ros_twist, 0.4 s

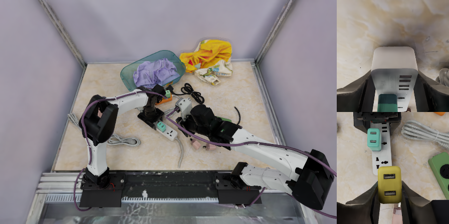R 218 -58 149, 52 61 -60, 75 -66 -1, 26. L 289 66 16, 2 2 -100, 79 -61 0, 49. Camera -112 -22 857, 49 3 -87, 0 -100 -3

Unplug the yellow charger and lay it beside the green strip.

right_twist: {linear: {x: 0.020, y: -0.202, z: -0.096}, angular: {x: -0.67, y: 0.60, z: -0.18}}
right_gripper: {position: 0.000}
left_twist: {linear: {x: 0.000, y: 0.000, z: 0.000}, angular: {x: 0.00, y: 0.00, z: 0.00}}
left_gripper: {position: 0.007}
